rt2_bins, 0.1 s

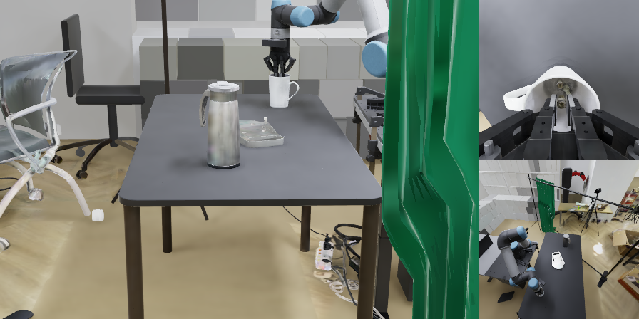R 465 -368 116, 0 0 -100, 95 -32 0, 12. Camera 418 2327 614, 7 -95 -30, -100 -8 1

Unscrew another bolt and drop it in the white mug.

0 128 128 128 128 128 128 255
